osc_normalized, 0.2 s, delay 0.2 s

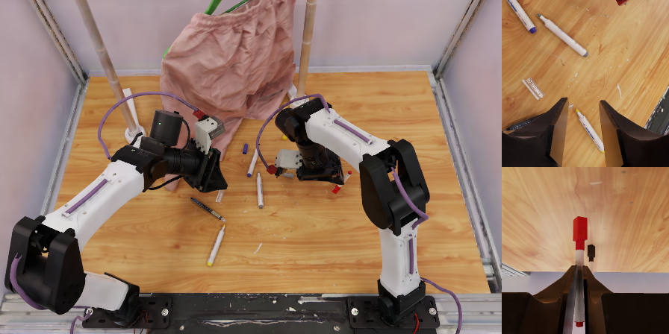R 302 -199 93, -7 -29 -95, 99 -11 -4, 8. L 275 89 154, 27 -73 -62, -73 -58 37, 33. Camera -171 -9 979, 50 3 -86, 0 -100 -3

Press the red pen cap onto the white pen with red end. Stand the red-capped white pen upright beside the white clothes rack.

[0.004, -0.008, -0.039, -0.014, -0.011, 0.007, 1.00, 0.005, 0.011, -0.027, 0.025, 0.053, 0.045, 0.22]
